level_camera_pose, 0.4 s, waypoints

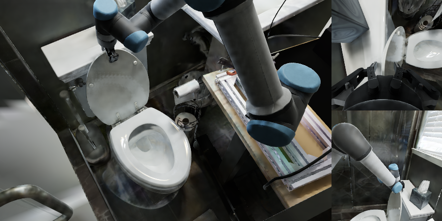R -248 724 765, -20 94 28, 54 34 -77, 54. Camera 1162, 0 84 55, 100 0 0
R438681441480594528554534423054

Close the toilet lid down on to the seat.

R440681439480594528554534423054
